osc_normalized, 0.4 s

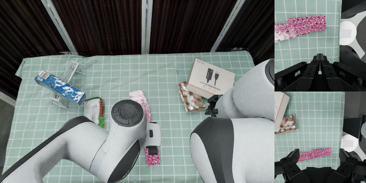R 331 -240 319, 0 1 -100, -100 0 0, 85. L 292 -4 164, -12 2 -99, -99 1 12, 1. Camera 209 -35 888, 39 1 -92, -1 -100 -2

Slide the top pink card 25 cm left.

[0.000, 0.000, 0.000, 0.000, 0.000, 0.000, -1.00, -0.031, -0.238, -0.160, -0.008, 0.034, -0.003, 1.00]
